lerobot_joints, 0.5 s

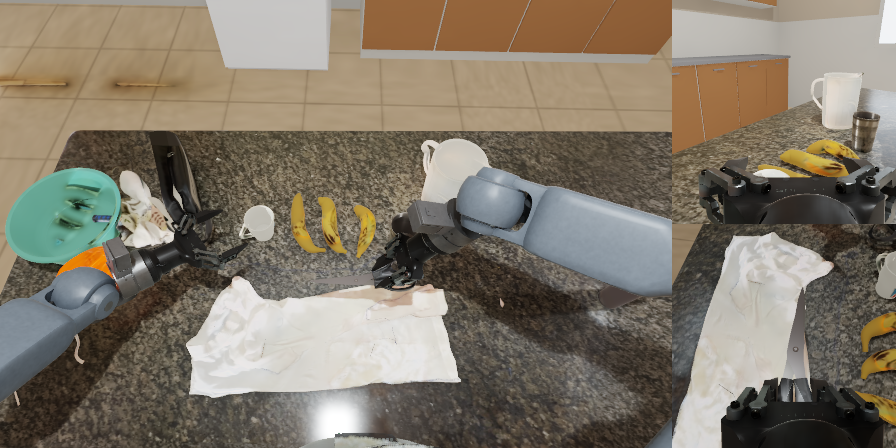R joints -135 -41 95 106 52 -26 -49, 402 -51 141, -8 50 -86, 99 15 0, 35. L joints 137 9 -73 -97 -79 -23 31, 510 246 158, 60 -76 -25, -78 -62 2, 103. Camera 109 31 889, 49 0 -87, 0 -100 0
{"right_j1.pos": -134.9, "right_j2.pos": -40.6, "right_j3.pos": 95.1, "right_j4.pos": 105.9, "right_j5.pos": 52.2, "right_j6.pos": -25.8, "right_j7.pos": -48.7, "right_grip.pos": 34, "left_j1.pos": 137.3, "left_j2.pos": 9.0, "left_j3.pos": -72.6, "left_j4.pos": -97.2, "left_j5.pos": -79.0, "left_j6.pos": -22.9, "left_j7.pos": 30.8, "left_grip.pos": 100}

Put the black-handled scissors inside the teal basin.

{"right_j1.pos": -134.9, "right_j2.pos": -40.6, "right_j3.pos": 95.1, "right_j4.pos": 105.9, "right_j5.pos": 52.2, "right_j6.pos": -25.8, "right_j7.pos": -48.7, "right_grip.pos": 0, "left_j1.pos": 120.4, "left_j2.pos": 32.5, "left_j3.pos": -69.5, "left_j4.pos": -114.1, "left_j5.pos": -74.0, "left_j6.pos": 1.5, "left_j7.pos": 30.3, "left_grip.pos": 100}
